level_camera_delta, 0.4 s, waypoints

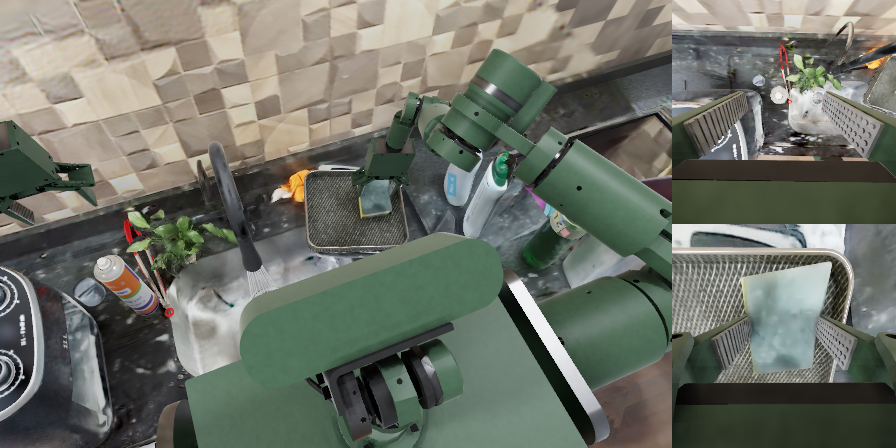R 98 964 643, -12 99 10, 99 11 8, 71. L -433 616 379, -7 98 19, 93 0 36, 85. Base. Camera 1031, 0 87 50, 100 0 0

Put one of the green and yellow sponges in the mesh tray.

R500509500500500500515 L500500500 B500500500
